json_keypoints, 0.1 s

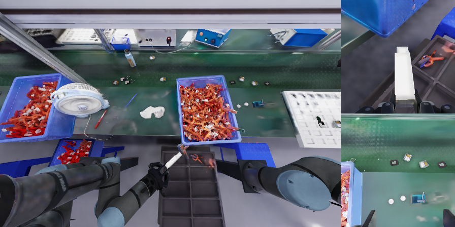R 371 -537 437, 49 -1 -87, 1 -100 2, 88. L 40 29 28, 43 -53 -73, -76 -65 3, 26. Camera 117 2 648, 37 1 -93, 2 -100 -1
{"right": {"points": [311.8, -535.3, 541.1, 370.4, -482.8, 435.7, 371.8, -590.3, 437.8]}, "left": {"points": [-12.0, 92.8, 115.5, 22.2, 13.8, 28.8, 57.1, 43.6, 27.6]}}

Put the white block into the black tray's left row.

{"left": {"points": [-58.0, 76.0, 42.2, -37.3, -6.3, -43.2, -18.9, 1.3, -43.8]}}
